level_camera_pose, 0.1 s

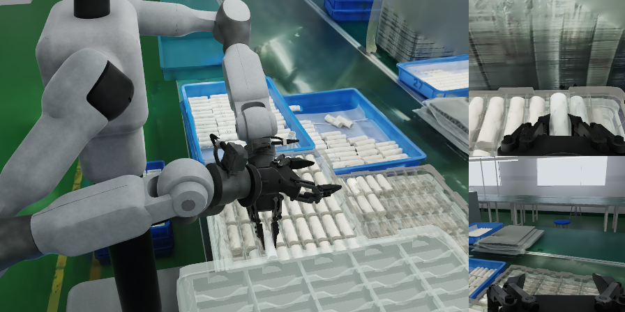R 182 546 726, 86 23 45, 46 0 -89, 89. L 79 744 728, 11 61 -78, -99 0 -14, 25. Camera 926, 0 57 82, 100 0 0
R546636432586523545546500411089 L520686432511561422401500486025

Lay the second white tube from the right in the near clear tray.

L520688429511561422401500486015
